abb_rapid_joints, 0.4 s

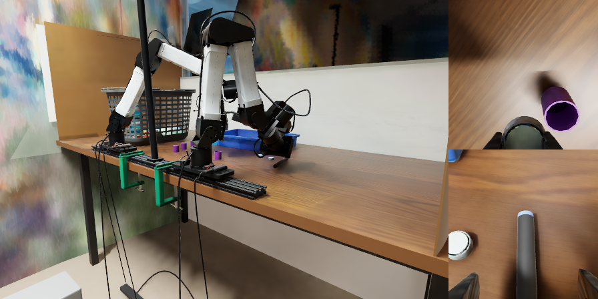R joints -31 96 18 37 -35 -25, 321 -334 40, 83 16 -54, 19 -98 -1, 53. L joints -54 120 96 -59 0 -2, 251 -98 87, 7 -10 -99, -80 -60 0, 20. Camera -519 -792 242, 74 64 -20, 66 -75 0
T_ROB_R: MoveAbsJ [-31.4,96.3,18.2,36.7,-34.8,-24.7], vmax, fine, tool0;
T_ROB_R: g_MoveTo 53.4;
T_ROB_L: MoveAbsJ [-54.3,120.0,95.8,-58.7,0.2,-1.6], vmax, fine, tool0;
T_ROB_L: g_MoveTo 20.1;

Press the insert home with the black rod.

T_ROB_R: g_MoveTo 53.5;
T_ROB_L: MoveAbsJ [-54.8,118.9,94.8,-62.4,0.3,-0.7], vmax, fine, tool0;
T_ROB_L: g_MoveTo 14.2;
